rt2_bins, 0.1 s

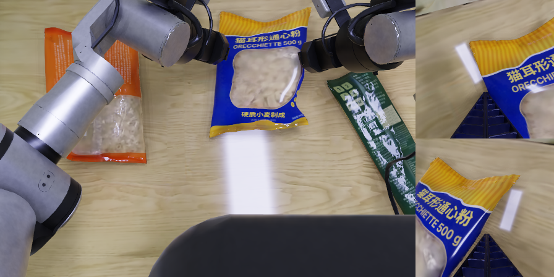R 478 -167 19, 30 37 -88, 38 -89 -24, 3. L 493 8 23, 28 -39 -88, -38 -89 27, 2. Camera 142 22 870, 20 0 -98, -1 -100 0

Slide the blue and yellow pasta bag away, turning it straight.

0 129 123 134 128 127 128 249 129 133 134 128 127 128 247
